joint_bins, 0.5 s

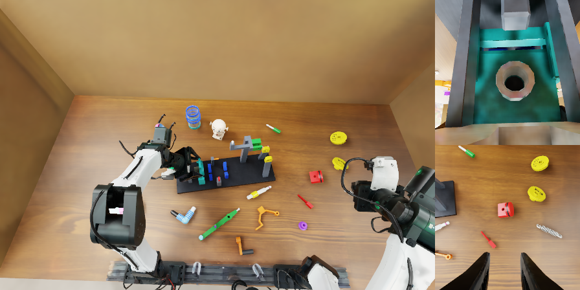R joints -35 60 80 -75 -17 -29, 220 -341 307, 61 -6 -79, -3 -100 5, 28. L joints 0 104 68 -42 42 -103, 356 124 102, 14 -68 -72, 99 16 4, 70. Camera 12 40 895, 49 1 -87, 3 -100 0

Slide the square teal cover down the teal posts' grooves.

128 128 128 128 128 128 78 128 128 128 128 127 129 155
